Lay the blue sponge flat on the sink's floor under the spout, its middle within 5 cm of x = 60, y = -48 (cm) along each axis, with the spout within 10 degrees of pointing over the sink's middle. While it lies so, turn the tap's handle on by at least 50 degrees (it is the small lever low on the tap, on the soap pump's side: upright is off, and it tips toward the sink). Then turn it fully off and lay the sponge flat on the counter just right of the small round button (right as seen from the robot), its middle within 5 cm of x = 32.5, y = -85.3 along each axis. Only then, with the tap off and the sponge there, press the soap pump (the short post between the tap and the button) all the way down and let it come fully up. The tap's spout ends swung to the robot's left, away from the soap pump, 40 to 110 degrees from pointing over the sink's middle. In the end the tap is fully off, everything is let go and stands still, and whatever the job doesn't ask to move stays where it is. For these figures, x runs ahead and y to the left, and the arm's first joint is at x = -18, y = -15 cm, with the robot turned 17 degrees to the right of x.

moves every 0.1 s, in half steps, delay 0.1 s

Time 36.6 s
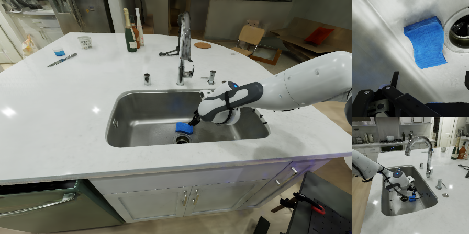C544 R532657404461587531462515409088e609539305

R498560500497488492500
R502554500497490492500
R504550497497492492500
R504548497495494493500
R506546497495494493500
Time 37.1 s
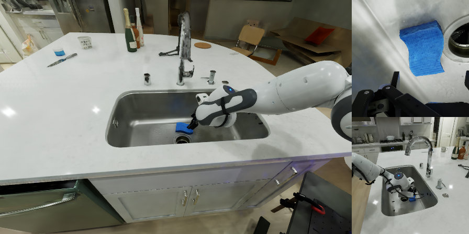C544 R530662404462588529468516407088e608545306

R505546495495494493500
R508544497497494492500
R510540497497496494500
R510534497497498494500
R510530497495500497500
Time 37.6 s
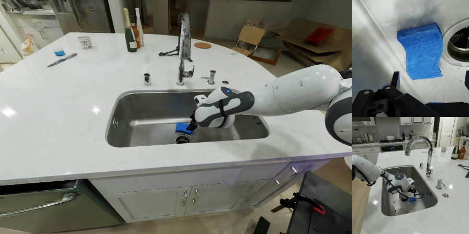C544 R529665404462589527471517406088e607547307

R512528496
R512528496495500497500
R512526498
R510518501
R507508503
